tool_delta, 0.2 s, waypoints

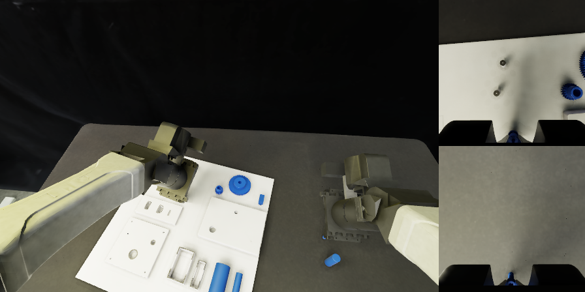R 240 537 159, 3 94 33, 100 1 -10, 10. L -115 543 262, 16 92 37, 92 0 -39, 10. Camera 569, -2 78 63, 100 3 0

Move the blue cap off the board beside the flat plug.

R500500500500500500518 L506497484500500500490
